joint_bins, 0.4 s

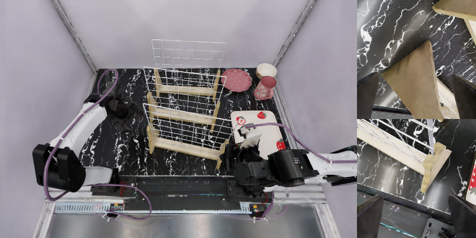R joints 97 40 56 -83 49 71, 89 -184 213, 72 35 -59, 34 -93 -15, 73. L joints -9 75 59 -54 5 -57, 260 222 130, 33 -14 -93, 68 -65 34, 84. Camera -142 -5 854, 51 3 -86, 4 -100 -1

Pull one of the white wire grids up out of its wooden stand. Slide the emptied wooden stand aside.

136 167 127 161 155 125 215 126 130 135 113 134 103 241
